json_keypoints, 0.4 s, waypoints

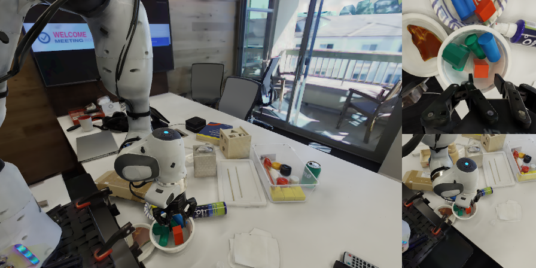R 352 -124 91, 0 0 -100, 93 -38 0, 45. Camera 134 -514 655, 58 68 -46, 75 -66 -2
{"arm": {"points": [351.2, -124.5, 210.7, 321.6, -112.0, 90.7, 381.5, -136.4, 90.8]}}

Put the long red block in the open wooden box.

{"arm": {"points": [353.5, -124.5, 174.2, 324.4, -112.9, 53.9, 384.9, -135.2, 54.4]}}
